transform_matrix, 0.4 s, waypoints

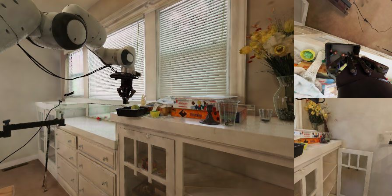R 663 376 95, -4 12 -99, -50 86 13, 13. Camera 199 -448 152, 62 79 -4, 79 -62 -1
matrix: -0.864 -0.502 -0.040 0.663 -0.503 0.856 0.122 0.376 -0.027 0.126 -0.992 0.095; gripper: 0.013

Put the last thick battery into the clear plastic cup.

matrix: -0.537 -0.836 0.112 0.711 -0.843 0.537 -0.031 0.241 -0.034 -0.111 -0.993 0.121; gripper: 0.000
